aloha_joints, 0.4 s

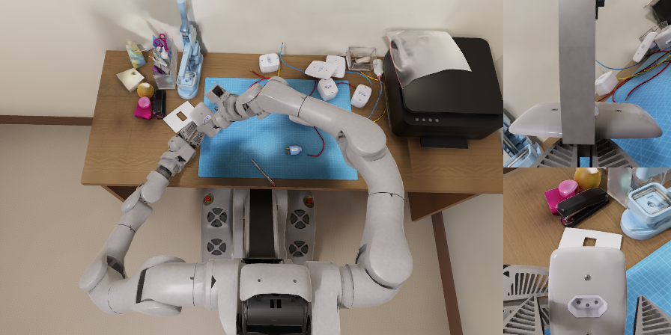R joints 0 -12 -93 -73 98 -49 -7, 578 199 120, 25 52 -82, 83 -55 -10, 99. L joints 98 50 16 -90 -7 -26 -2, 588 221 86, 87 -49 -10, -45 -68 -57, 12. Camera -15 55 1252, 34 -1 -94, 1 -100 2
[1.711, 0.879, 0.275, -1.568, -0.123, -0.451, -0.032, 0.10, 0.007, -0.204, -1.626, -1.282, 1.703, -0.854, -0.122, 0.83]

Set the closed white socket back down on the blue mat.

[1.711, 0.879, 0.275, -1.568, -0.123, -0.451, -0.032, 0.00, 0.000, -0.179, -1.637, -1.247, 1.683, -0.844, -0.101, 0.83]
